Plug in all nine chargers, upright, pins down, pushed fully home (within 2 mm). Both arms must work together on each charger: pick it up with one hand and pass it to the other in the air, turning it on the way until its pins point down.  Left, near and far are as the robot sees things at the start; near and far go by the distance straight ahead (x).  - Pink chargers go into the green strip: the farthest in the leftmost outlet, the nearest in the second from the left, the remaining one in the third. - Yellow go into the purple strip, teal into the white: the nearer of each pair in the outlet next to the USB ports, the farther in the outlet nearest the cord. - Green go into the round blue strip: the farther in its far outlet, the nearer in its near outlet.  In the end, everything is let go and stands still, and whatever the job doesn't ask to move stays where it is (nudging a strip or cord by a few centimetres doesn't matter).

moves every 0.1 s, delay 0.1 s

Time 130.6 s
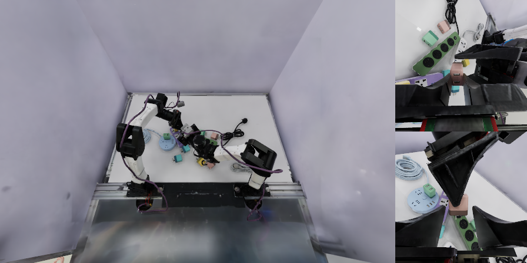C559 R482697372442515580574468559063 L481696374586550490529435430026

R507499488500499500500 L502503503505506503490
R514498480 L503506505510511505490
R522500474498499499500 L504510508514515508490
R535504479494499496500 L502516510517518510490
R543508486491498493500 L501519509518519512490
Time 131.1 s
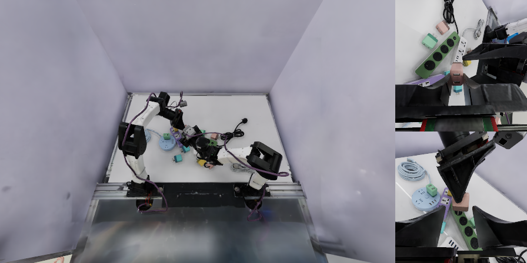C559 R486692367441512580574470560063 L484696375583554485523443421026

R535515492491498492500 L498516507514515510490
R538524499487497490500 L497516507514515511490
R539533501483495487500 L496516508516516511490
R533537499484494487500 L496514508513513510490
R536533499483493487500 L497515508514515510490
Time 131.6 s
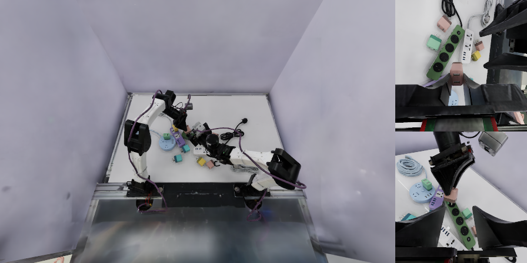C559 R500688369442520579574471561063 L485700377574564481512459410026

R535533497481491487500 L498516509515517511490
R529534496483492487500 L497513509513514509490
R532529498482492488500 L498515509514515510490
R531522497482490489500 L497516509515516511490
R525517498485491491500 L496513510513513510490
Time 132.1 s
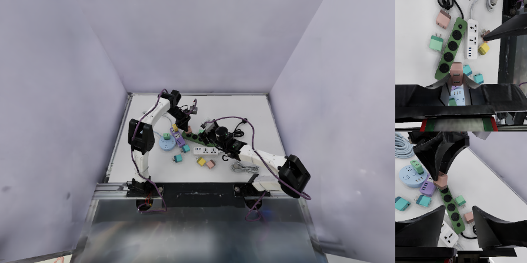C559 R513693371442538572569475568063 L487703378566572479499473404026

R529514499485491491500 L497514511514515510490
R528515496484489490500 L497515511515517511490
R534515499483489489500 L498517513518519513490
R535514500483491490500 L498517513518520513490
R522518493485490492500 L497514512515516511490
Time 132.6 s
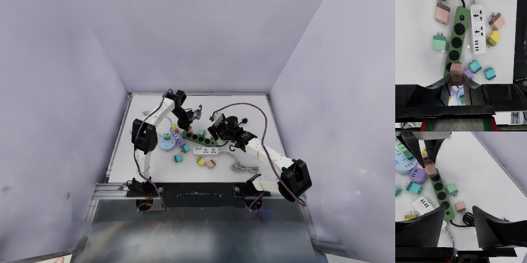C559 R527692376444551566566478572063 L488707380555581480482488402026

R516521490485489493500 L496512514514514510490
R514523490486490493500 L495511514513512509490
R514520493487492494500 L495511514512511508490
R510517494489493496500 L496509514510509507490
R504515492491494497500 L498511512509507506490
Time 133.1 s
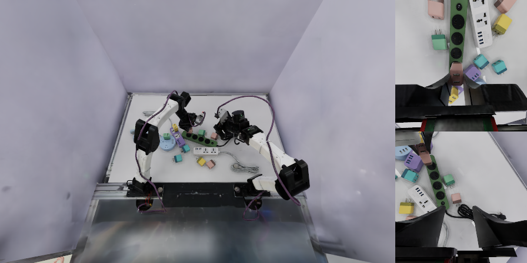C559 R534693376445560558561482577063 L488709381546587482470497405026

R501515492492494498500 L498513512507505505490
R499514492493495499500 L497515512507504504490
R499512494494496499500 L496518510505504504490
R499511495495496500500 L496520508504504505490
R499511496495496500500 L496518507504504504490
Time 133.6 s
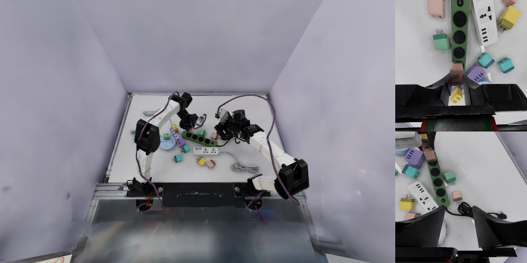C559 R534694375444562555559483579063 L489711383544588485466501406026

R500510496495497500500 L496516506503503504490
R500507497496498500500 L496515505503502504490
R499503498 L496511506503502504490
L496511505502502504490
L496509505502502504490
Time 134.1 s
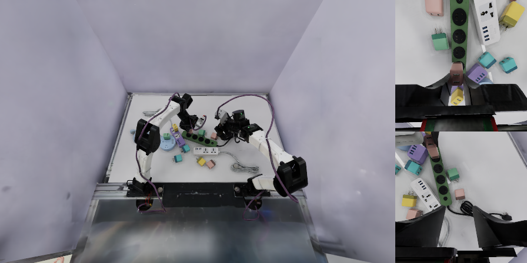C559 R534697374443565550556487582063 L489712383544589485465501406026

L495509505502502504490
L496508505502501503490
L497506504
L499504502
L499503500
